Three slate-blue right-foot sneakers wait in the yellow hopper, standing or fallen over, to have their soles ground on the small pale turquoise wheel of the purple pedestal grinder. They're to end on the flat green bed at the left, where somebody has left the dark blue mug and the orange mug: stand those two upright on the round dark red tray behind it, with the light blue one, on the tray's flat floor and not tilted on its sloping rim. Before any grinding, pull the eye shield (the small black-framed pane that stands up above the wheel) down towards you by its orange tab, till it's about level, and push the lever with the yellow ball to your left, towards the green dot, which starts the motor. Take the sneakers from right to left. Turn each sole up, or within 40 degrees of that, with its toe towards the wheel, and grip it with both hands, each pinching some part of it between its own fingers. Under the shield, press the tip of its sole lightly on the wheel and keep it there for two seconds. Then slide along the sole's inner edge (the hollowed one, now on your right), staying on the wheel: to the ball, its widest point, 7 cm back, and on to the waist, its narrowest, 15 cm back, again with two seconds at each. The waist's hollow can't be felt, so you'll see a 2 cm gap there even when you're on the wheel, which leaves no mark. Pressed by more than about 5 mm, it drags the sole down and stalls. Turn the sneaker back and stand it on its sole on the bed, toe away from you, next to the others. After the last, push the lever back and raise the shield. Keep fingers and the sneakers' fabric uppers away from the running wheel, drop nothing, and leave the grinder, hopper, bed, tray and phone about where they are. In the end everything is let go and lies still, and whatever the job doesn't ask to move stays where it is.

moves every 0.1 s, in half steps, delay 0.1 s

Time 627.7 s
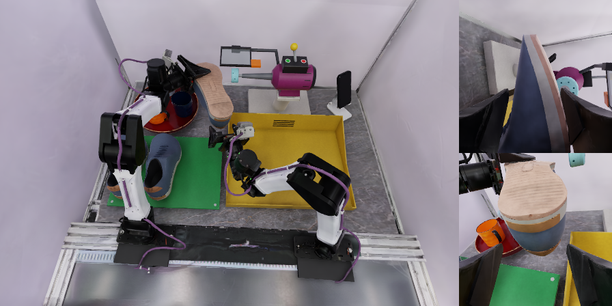C560 R496677386473483595592525531083 L479668436568513572530405489068

R502528487495498487500 L494486506
R500520496497500490500
R502514499497500495500 L503506501
R501504502 L502506499
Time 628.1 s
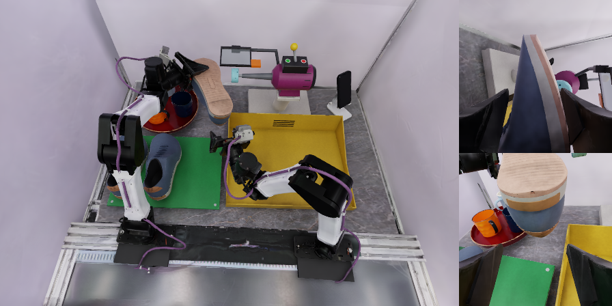C560 R497680384471487595593520531083 L478665437566510574530406485068

L502506499
L502506499
L502506499
L502506499
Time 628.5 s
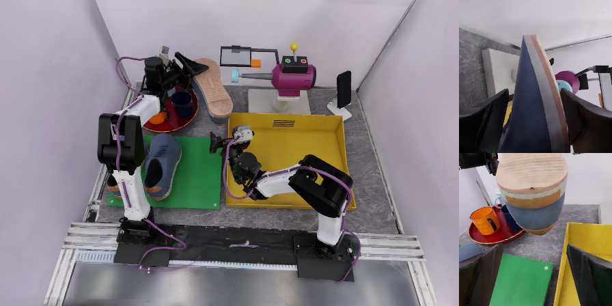C560 R497681384471488595593519531083 L478665437566510575530406485068

L502506499
L502506499
L502506499
L502506499
